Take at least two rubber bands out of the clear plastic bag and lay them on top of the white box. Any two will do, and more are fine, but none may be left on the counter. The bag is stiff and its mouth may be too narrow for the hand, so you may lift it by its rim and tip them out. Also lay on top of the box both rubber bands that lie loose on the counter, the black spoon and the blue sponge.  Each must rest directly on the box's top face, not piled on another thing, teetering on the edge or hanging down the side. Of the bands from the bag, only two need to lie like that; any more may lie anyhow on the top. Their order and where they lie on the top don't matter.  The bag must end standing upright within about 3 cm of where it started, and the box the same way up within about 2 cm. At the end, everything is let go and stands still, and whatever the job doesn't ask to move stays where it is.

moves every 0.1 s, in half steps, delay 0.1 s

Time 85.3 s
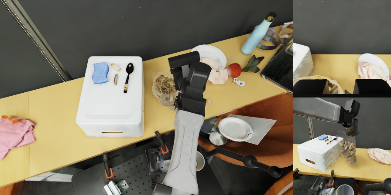C563 R535645347490538592598486516009

R496492498502502492492
R495476498502502486492
R485444493507504470492
R472410489514504456492
R457376484522506442492
R449358481526508435492
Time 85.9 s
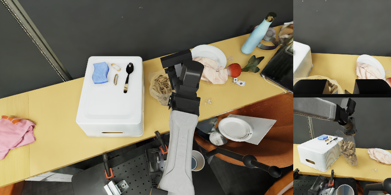C563 R531641347494537593596475516009

R446362479525512432492
R447374482525516430492
R438392482524518429492
R428402480524520429492
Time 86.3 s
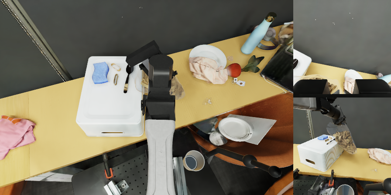C563 R516621347501525597584447513008

R423426476520522432492
R419448474518524436492
R440482477512522440492
R460514482505522441492
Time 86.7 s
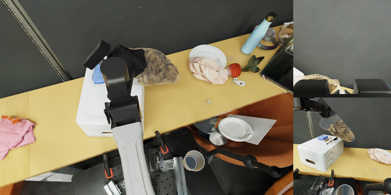C563 R496605346506504600567426499008

R478540490502516439492
R485552500501512435492
R480560506499508431492
R466564511496504428492
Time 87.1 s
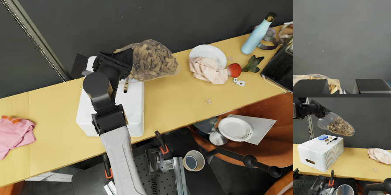C563 R490602344510488599551415485008

R455570517496500428492
R450574519496496428492
R446578522498492427492
R442582522500488428492
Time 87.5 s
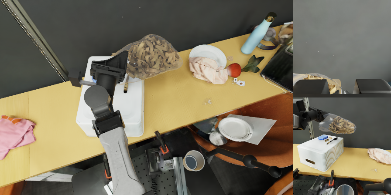C563 R485604345506478597530407477009

R438588524502486428491
R436592525504484429491
R438588524503486435491
R446584522502486439491
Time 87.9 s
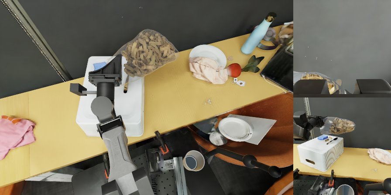C563 R478610347493469595509405469009

R457570518502490448491
R463560514501492454491
R475552511500496462490
R483548508500498467490
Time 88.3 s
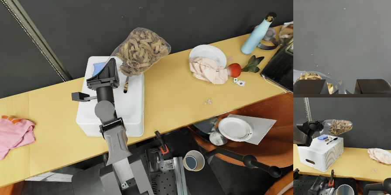C563 R471615349481466592497406465010

R490546508497502472490
R492544507496502476490
R495544506495504478490
R495542506494504480490
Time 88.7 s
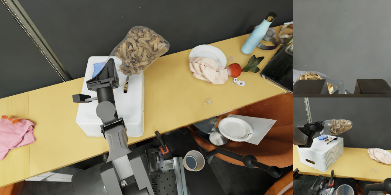C563 R470616349478466591494407464010

R497542507494504480490
R497538507493504481490
R498524504497504488490
R500506500499502493490
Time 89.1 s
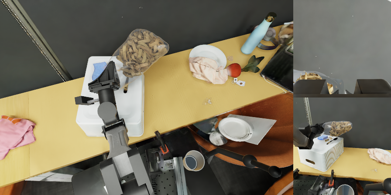C563 R469621350476470592488407466010

R499496497
R501494498
R501494498
R501494498
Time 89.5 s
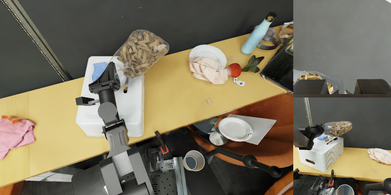C563 R469621350476471593485407466010

R501494498
R501494498
R501494498
R503494499
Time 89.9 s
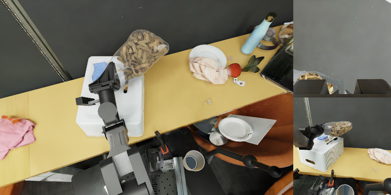C563 R469621350476471593485407467010

R501494498
R498494499505496498490
R493494501506494496490
R490496502508490493490
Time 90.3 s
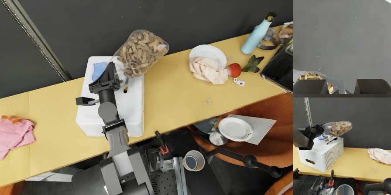C563 R469621350475470592485407466010

R487500505509488491490
R484504506509486489490
R481510509508486486490
R479518512507486485490
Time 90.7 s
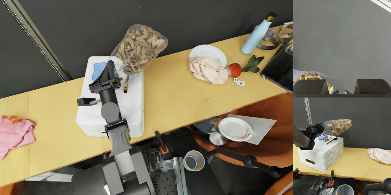C563 R468618350470466589484410460010

R477518512505486485490
R478512510507486485490
R480504506509486484490
R479500502511486485490
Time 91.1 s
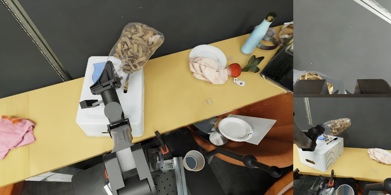C563 R466620351462467586481411458010

R479498502511488485490
R480498500511488485490
R480498500511488485490
R483498499511488485490
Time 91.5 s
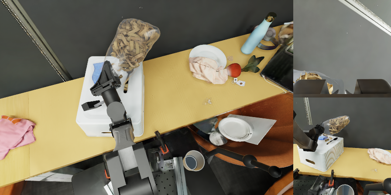C563 R464619350454466582479414453010

R483498499511488485490
R484498497510488487490
R485496495511486490490
R485496493513486491490
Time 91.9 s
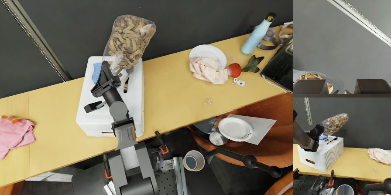C563 R462617349447466578477418448010

R486496492513486491490
R487500494510486492490
R487502494509486491490
R487502494510486492490
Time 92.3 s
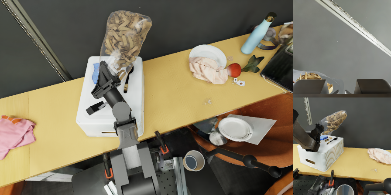C563 R460615347440464571479421442010

R488500492510486492490
R488500492510486492490
R487500494510486493490
R489500495509488495490
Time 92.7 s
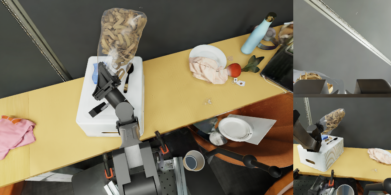C563 R459614344434463565480425437010

R491500500506490496490
R494502504505494498490
R498500505
R500500509
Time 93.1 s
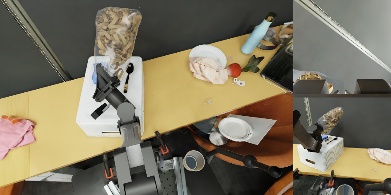C563 R457614343429464560482427434010

R502498510
R504498511
R504498511
R504496511
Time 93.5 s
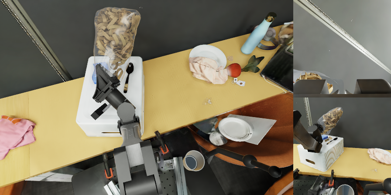C563 R457614343428464559482428434010

R504494506
R504490502
R502492501
R504498502
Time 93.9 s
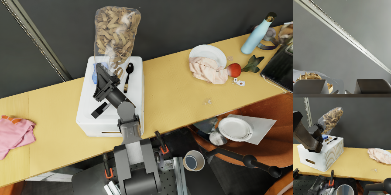C563 R457614343428462559482428433010

hold
hold
hold
hold
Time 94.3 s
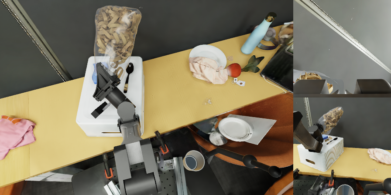C563 R457614344429462559482428433010

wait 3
R499498497502498496490
R499496493504494495490
R499492488508492493490
R496490485509490489490
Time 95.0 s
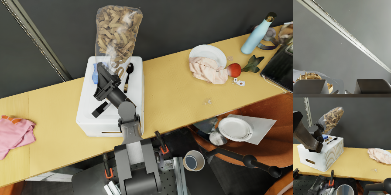C563 R458613344429462559482429432010

R492490483510488487490
R489488480512488488490
R489484480513488486490
R489484480513488486490
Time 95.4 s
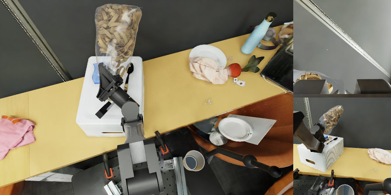C563 R459613342426462555482431429010

R490486482512490488490
R490486482511492490490
R490486484510494492490
R491488487508496493490
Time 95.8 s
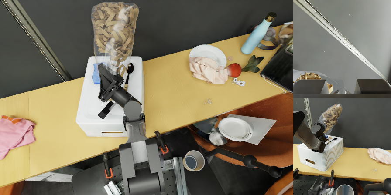C563 R459612341422463551483434427010

R492488490507496494490
R493488490506498496490
R495486491506498496490
R497488492505500498490
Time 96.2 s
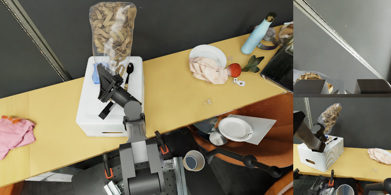C563 R458612340421464550483435426010

R497488492
R498488495
R498488495
R500488496
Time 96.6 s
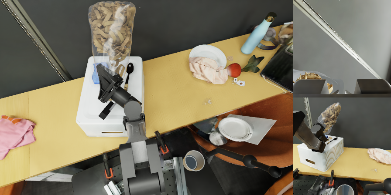C563 R458612340421464549482436425010

R500490496
R500490496
R500490496
R500490496
R502490496
R502490496
R501494498
hold
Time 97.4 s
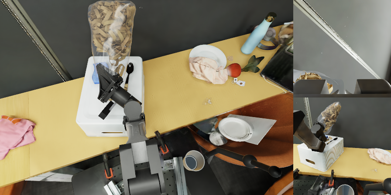C563 R458611340421464549482437424010

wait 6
R498496499503496497490
R495492498504492495490
R488486492507488494490
R484490491506484492490
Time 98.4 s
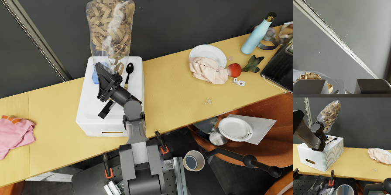C563 R457608339420463547483439423010

R484494491504482491490
R486496492504482491490
R485498493505482489490
R487502494503484488490
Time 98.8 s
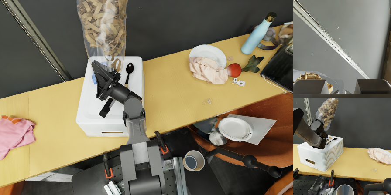C563 R455604337416463540486444418010

R488506497504484486490
R489510499501486487490
R488512501501486487490
R489516504500488487490
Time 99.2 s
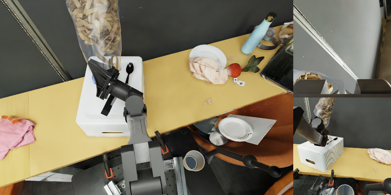C563 R454600334412465532489451414010

R492522507497488488490
R493526510494490489490
R497528512493494492490
R497532516491496496490
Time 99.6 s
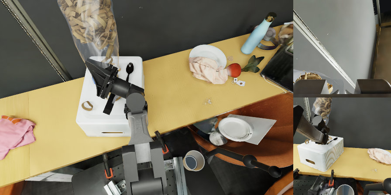C563 R452598333409468526491455411010

R499532517490498498490
R501530518490500498490
R501530518490500498490
R501530518490500498490
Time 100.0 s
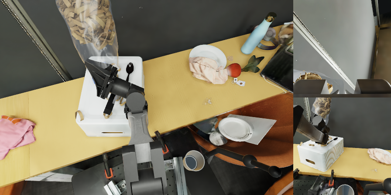C563 R452598333408470525491454412010

R501526516492500498490
R500526513494500499490
R500524513494500499490
R499520511
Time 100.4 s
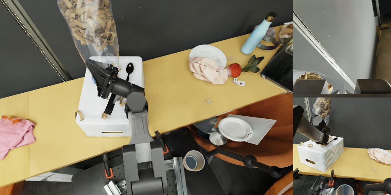C563 R452600334408471526491453412010

R499512506
hold
hold
hold
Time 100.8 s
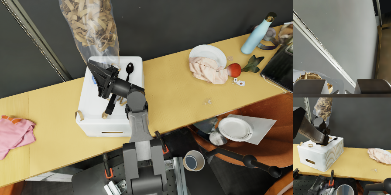C563 R452602335408471526491451413010

R505498504495506506490
R507494508490510513490
R520492518479524521490
R530490525471536529490
R527482528469542534490
R520456518476546537490
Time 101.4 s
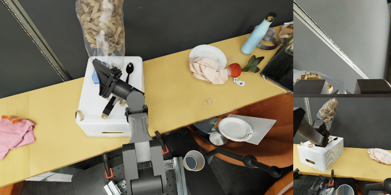C563 R455607342414470541485437424010

R520438514483550536490
R526434514484554535490
R539442516483556532490
R550450516482558534490
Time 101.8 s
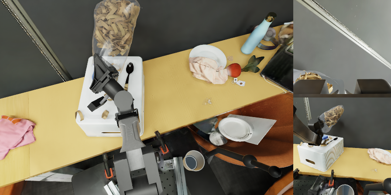C563 R457608350431469565480422441010

R555450505483556536490
R558442494485552542490
R560430475488550545490
R563420463492548547490
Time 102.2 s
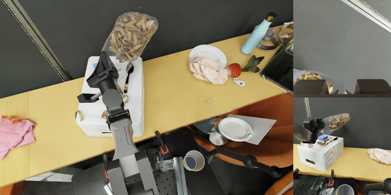C563 R463612355457475587477410463010

R567418454492544551490
R568422452490540555490
R570428453490534559490
R567432454491530562490
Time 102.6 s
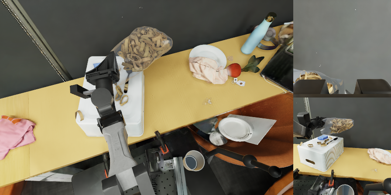C563 R473611353484483597489402481010

R565436455492526565490
R561438458493524567490
R560440459496522571490
R561440462500520572490
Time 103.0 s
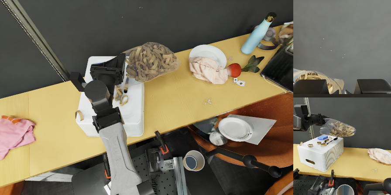C563 R483611350504496600513401495010

R565442464502520573490
R570444466501520575490
R592450472502516572490
R607454477504510568490
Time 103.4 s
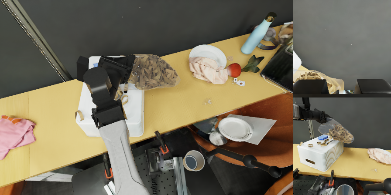C563 R493613347514511598541409504010

R616468483503502565490
R611478489504496563490
R590502495502490567490
R571522499501484569490
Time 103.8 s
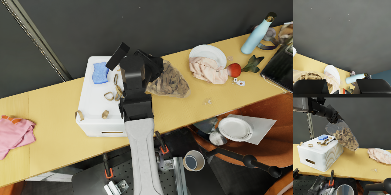C563 R518617345520522595565424504010

R551542504498482572491
R540558509495482573492
R522572514493482572492
R510584522491482568493
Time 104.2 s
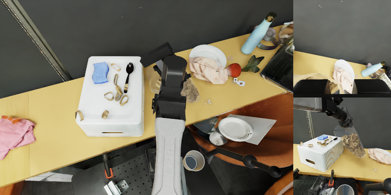C563 R534627344512531594585447507008

R492580518490482561493
R483566514493484554493
R476540509498488543493
R475528506499492535493
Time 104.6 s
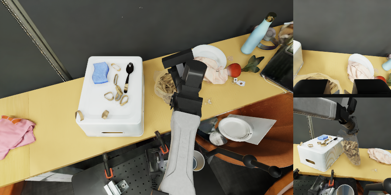C563 R538641346499539592595471513007

R476522504500494529493
R479524503497494525493
R482524501495496520493
R485520500497496516493
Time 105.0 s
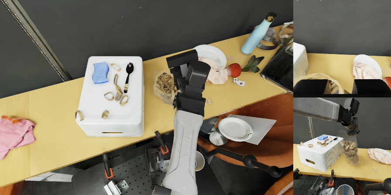C563 R537643347494538592597479515007

R485514500498498514493
R483512499498498514493
R485510500498498514493
R485510500499498513493
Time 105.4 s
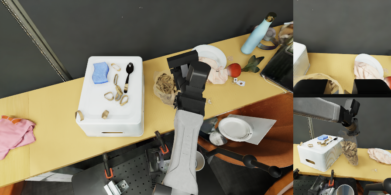C563 R537644348493538592597480515007

R487510499499498513493
R490510498498500508493
R495510498
R496510498
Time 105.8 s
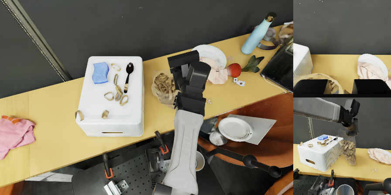C563 R535644348491537592598485516007

R499510497
R499508497
R499504497
R500502500
